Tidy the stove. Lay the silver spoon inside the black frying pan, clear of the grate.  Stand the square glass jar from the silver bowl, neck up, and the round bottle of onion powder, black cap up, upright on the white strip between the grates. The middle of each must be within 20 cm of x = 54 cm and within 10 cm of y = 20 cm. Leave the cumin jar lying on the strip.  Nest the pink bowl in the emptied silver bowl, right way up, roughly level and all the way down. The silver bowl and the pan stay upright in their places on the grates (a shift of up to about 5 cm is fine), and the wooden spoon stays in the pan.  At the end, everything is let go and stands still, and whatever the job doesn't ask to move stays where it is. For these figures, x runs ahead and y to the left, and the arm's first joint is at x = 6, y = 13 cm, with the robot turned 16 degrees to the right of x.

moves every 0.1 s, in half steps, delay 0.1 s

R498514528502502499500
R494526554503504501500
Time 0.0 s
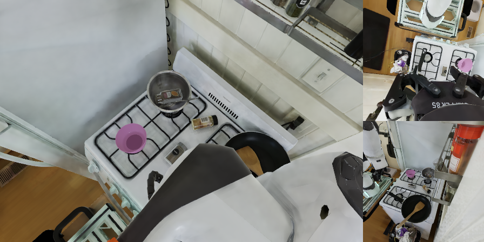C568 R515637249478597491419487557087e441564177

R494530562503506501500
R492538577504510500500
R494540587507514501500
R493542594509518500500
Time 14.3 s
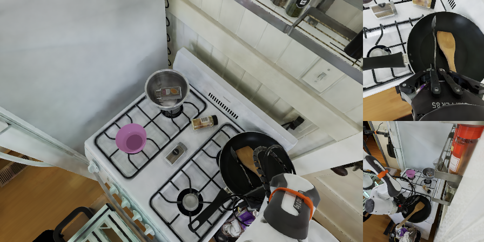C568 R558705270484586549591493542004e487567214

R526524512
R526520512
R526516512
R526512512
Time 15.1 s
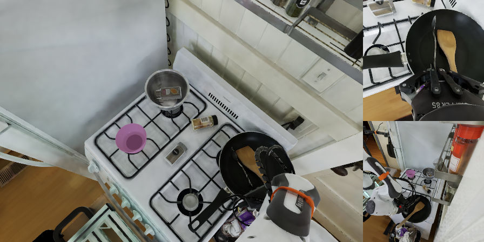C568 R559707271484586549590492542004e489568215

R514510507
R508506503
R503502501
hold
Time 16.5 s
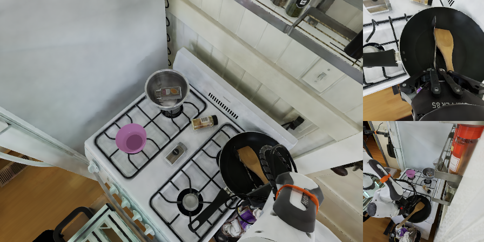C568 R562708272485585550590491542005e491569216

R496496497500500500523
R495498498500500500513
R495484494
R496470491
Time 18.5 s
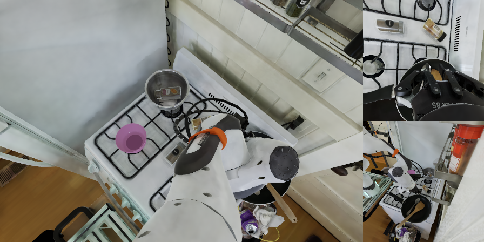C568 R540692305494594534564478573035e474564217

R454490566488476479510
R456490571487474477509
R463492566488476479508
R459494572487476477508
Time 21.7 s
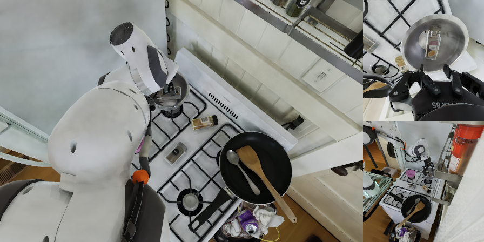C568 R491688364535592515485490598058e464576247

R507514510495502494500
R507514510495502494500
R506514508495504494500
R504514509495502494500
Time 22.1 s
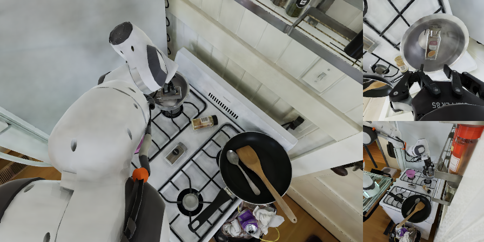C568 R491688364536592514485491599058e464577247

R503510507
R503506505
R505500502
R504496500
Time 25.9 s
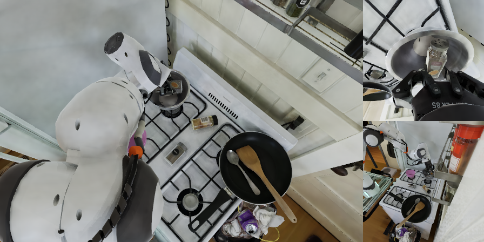C568 R489696369543589515488490599042e462583254

R494442469492498502490
R494468469490498502490
R496478469490498502490
R496478469490498502490
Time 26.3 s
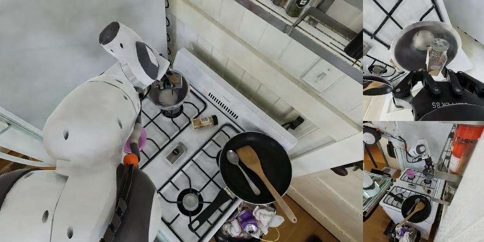C568 R489690369543589515487490599042e461580251

R496476473492500502490
R497476479
R499484485
R500492491
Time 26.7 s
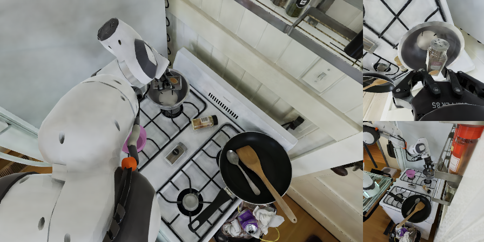C568 R488687366542590511487493599042e461579250

R502502495
R502506499
R501506502
R499504507
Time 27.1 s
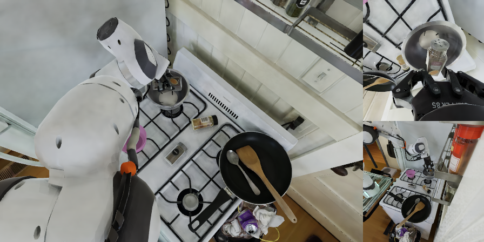C568 R488686364542590511487494599042e461577248

R499502507
R499502507
R500502509
R500502509
R500502509
R500502509
R496488482503500507490
R492474455502500514490
R493470448501500517490
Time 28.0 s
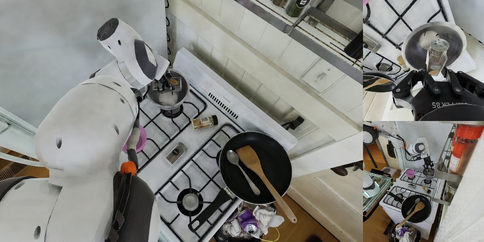C568 R488687364541591511488494599042e461577248

R490462423501498522490
R487458407501498526490
R484460395500498529490
R479462386502498532490
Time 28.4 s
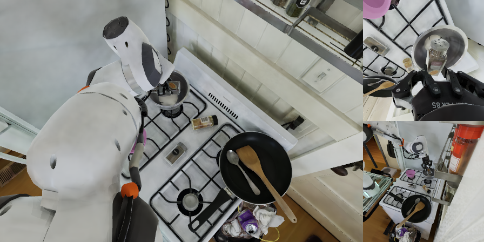C568 R486683357530595510490493599042e463572241

R478464382501498535490
R480472392502498532490
R479476390503498534490
R477480391503500539490
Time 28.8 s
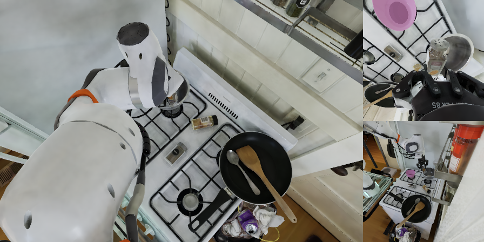C568 R483678343512599509492492599042e463566228

R480486406502500532490
R479488404502500532490
R476490397500500538490
R479492408499500531490
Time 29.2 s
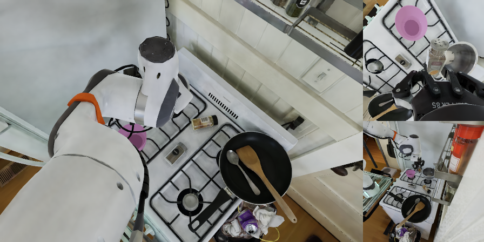C568 R480677332493599510494490599042e462562219

R480492401498500534490
R476494397498500538490
R478496411497500532490
R479500408497500535490
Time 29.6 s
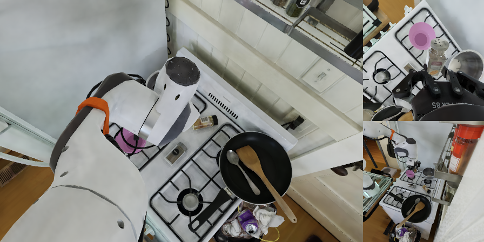C568 R476677321475596509496490599042e461561212

R473504405496502539490
R474504417497502535490
R474510413497502537490
R471514410496502539490
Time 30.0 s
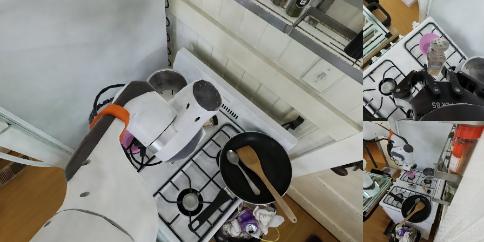C568 R473678310459591508498491600042e461560207

R473512420498502534490
R472520418497502537490
R469528415496502539490
R471526425497502535490
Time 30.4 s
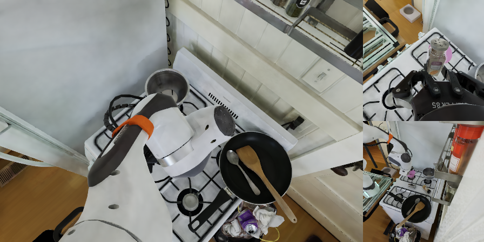C568 R469682300443582507500492600042e462560206

R472538427497502535490
R472550431496502537490
R472554436496502537490
R477568442493504537490
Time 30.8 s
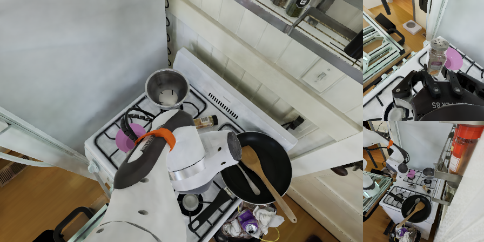C568 R465687290430571506502493600042e465561208

R481578449493504537490
R482576458494502534490
R486576467494502529490
R491570476494502525490
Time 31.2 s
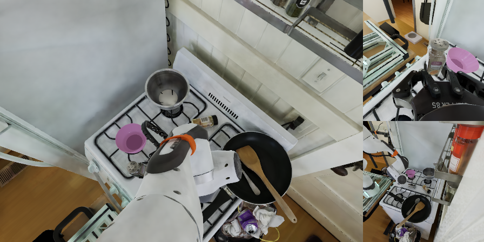C568 R462697283420560506504495600042e470563218

R496558486494502520490
R502546495495502518490
R504538500495502513490
R504530500496502511490
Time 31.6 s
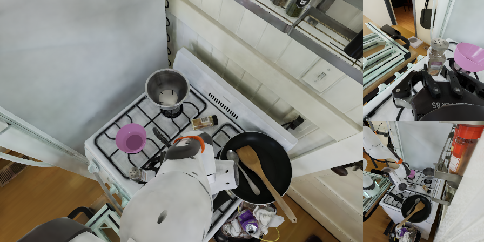C568 R460707280416554506505497600042e476568228

R504520500497500508490
R504514498497500508490
R502512499498500505490
R501514497498502505490
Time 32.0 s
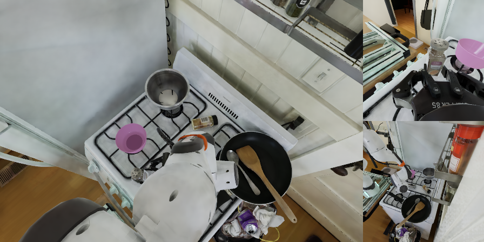C568 R461711281415552505504497600042e478571233

R501510497498502505490
R501512497498502505490
R503514496
R503512496
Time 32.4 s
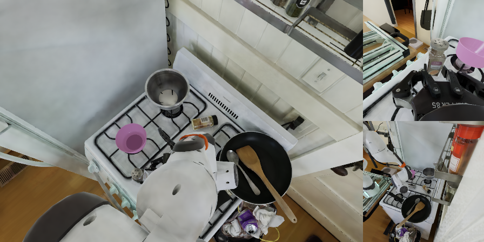C568 R460712281415552506504497600042e479572235

R503510496
R503508496
R503508496
R503508496
R502508495
R502508495
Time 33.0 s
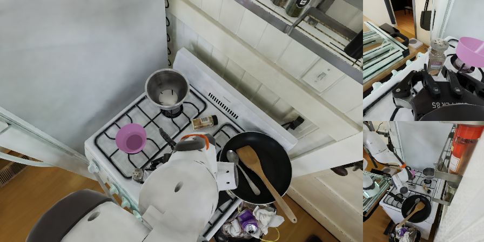C568 R460713281414551506505496600042e480572236

R502508495
R502506495
R502506495
R500506496
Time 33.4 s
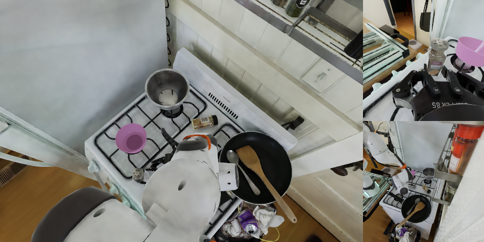C568 R461713281413549506506497600042e480573236

R500506496
R500506496
R500506496496500497522
R500506496496500497522
R500506496496500497522
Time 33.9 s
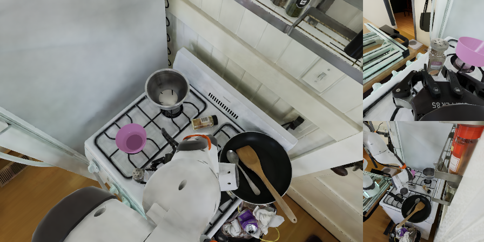C568 R461713281413549506506497600046e480573236

R499502498497498499514
R509478500499498498505
R520460504
R532444507505496496500
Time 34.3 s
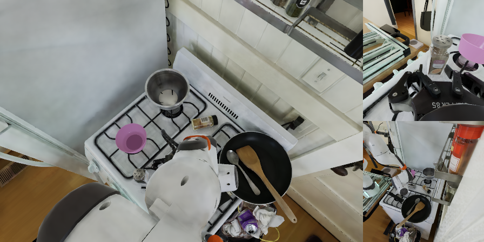C568 R461715280414550505505499600063e481574237

R542430509507494492500
R543424517516486486500
R540422523522480481500
R532428529527474474495
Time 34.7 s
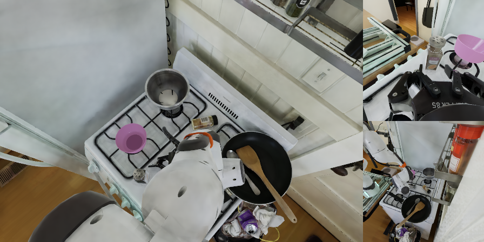C568 R467711282417555503500495600063e479571234

R524438533530472470495
R514450535532470465486
R505458535533468462491
R498462534534468460483
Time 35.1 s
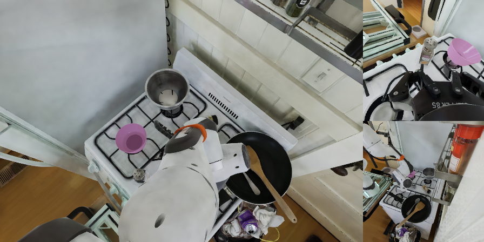C568 R472705287425566501486483598054e475567227

R494464529534470460492
R487464524532470460489
R484464518531470459500
R480464518531470459500
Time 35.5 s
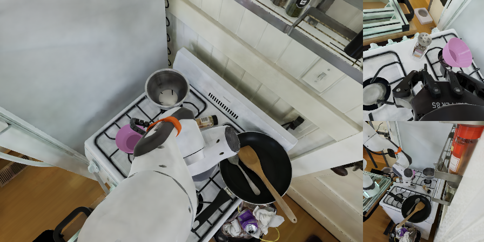C568 R473702295440580501468474591039e469564221

R476464516531472457500
R471464514531472457500
R468464513531472457500
R467466509526476461500
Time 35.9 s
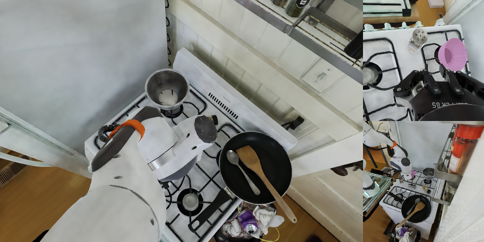C568 R470699300458590506449471581036e463561214

R469468504521480466500
R475472499516486473500
R482476495512490479500
R486480493510492484500
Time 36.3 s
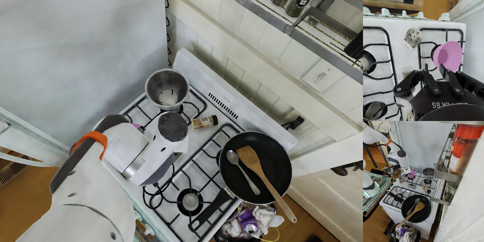C568 R465697304472595512436473572036e459560208

R486482493508494485500
R486482493508496485500
R482482495507496486500
R484482494506496489500
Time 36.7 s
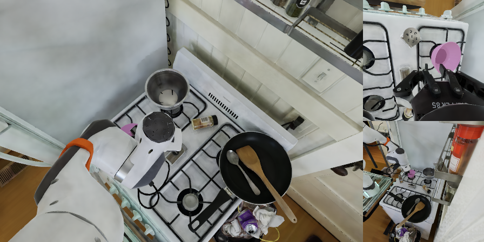C568 R464696305478597514432475569036e457560206

R489484492506498493500
R495486489505500496500
R500486487
R500488487
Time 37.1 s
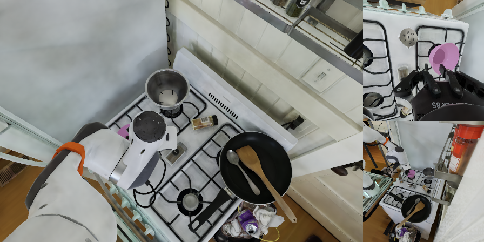C568 R462695306480597515430476567036e457560205

R499486487
R499488487
R498490490
R499494494
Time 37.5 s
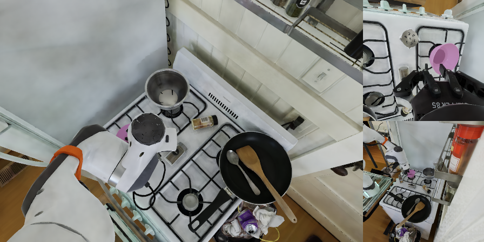C568 R462694304481597516430475567036e456560203

hold
hold
R501504502
R500504504
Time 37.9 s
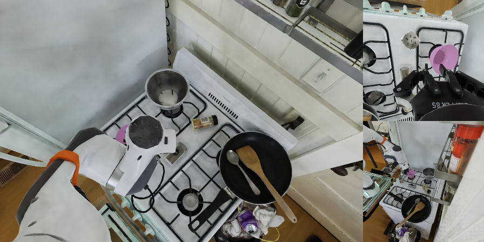C568 R462693303482597517430475567036e456560201

R500504504
R500504504
R500504504
R500504504
R500504504
R500504504
R500502504
R500500504
R500498504
R500498504
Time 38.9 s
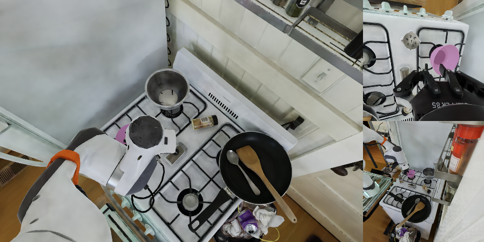C568 R462694303482597516430476567036e456560201

hold
hold
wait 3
R496512502497500493500
R491524504493500486500
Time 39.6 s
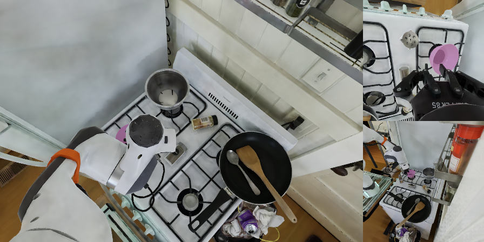C568 R462694304482597516430476567036e456560202

R488536508491500482500
R485542509491500482500
R489544510494500487500
R498540510497500493500
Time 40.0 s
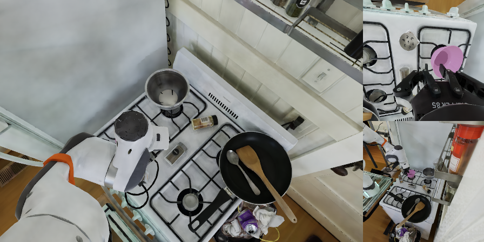C568 R460698304490599512428484568036e456560206

R503534507
R508528507
R507518506
R506510504
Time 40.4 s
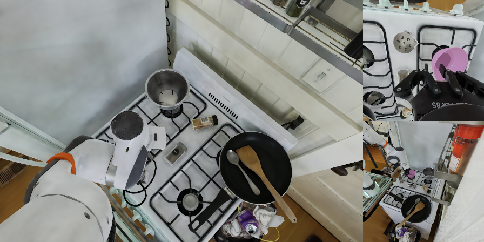C568 R459703305492599511428487568036e457561211

R505504502500500500464
R505502502500500500464
R505500502500500500467
R504500500500500500477
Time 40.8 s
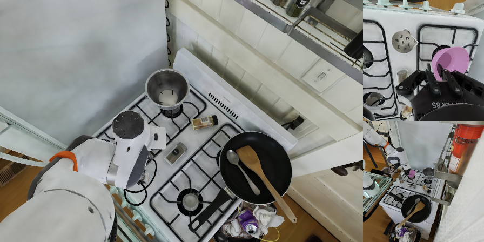C568 R459704305492599511428487568019e457561213

R503500501500500500487
hold
hold
hold
